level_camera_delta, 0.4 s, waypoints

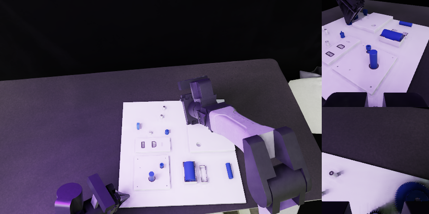R 101 792 501, -21 74 64, 95 1 30, 18. L -107 798 223, 75 38 54, 58 2 -81, 0. Camera 814, 0 82 57, 100 0 0

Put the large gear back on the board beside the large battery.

R499469499502500501514 L498508495496499501500
